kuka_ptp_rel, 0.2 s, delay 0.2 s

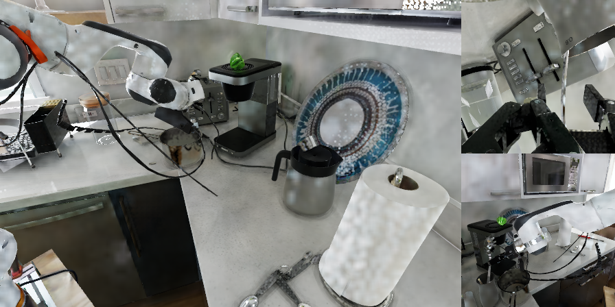R joints 34 21 -22 -102 109 155 -87, 766 221 199, 73 54 -42, -38 83 41, 45. Camera 127 -544 548, 64 56 -52, 64 -77 -3

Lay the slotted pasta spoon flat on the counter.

PTP_REL {A1 -0.33, A2 -0.05, A3 0.45, A4 0.02, A5 0.02, A6 0.25, A7 -0.10}
GRIP(2.4)
